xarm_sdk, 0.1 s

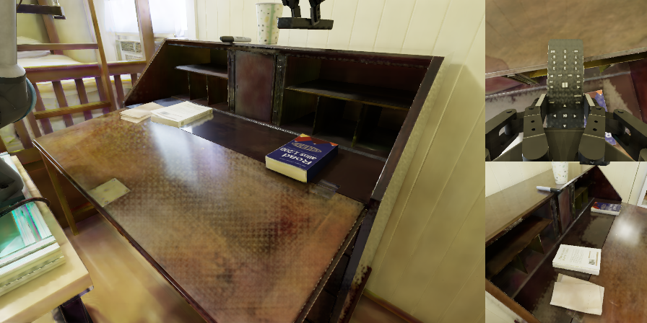R 665 -311 325, 38 -5 -93, -13 -99 0, 43. Camera 70 -665 294, 65 59 -47, 68 -73 2
arm.set_servo_cartesian([665.2, -311.3, 324.9, -179.9, -22.3, -7.8])
arm.set_gripper_position(433)

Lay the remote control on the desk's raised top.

arm.set_servo_cartesian([689.4, -306.6, 335.7, -179.8, -22.1, -8.8])
arm.set_gripper_position(31)
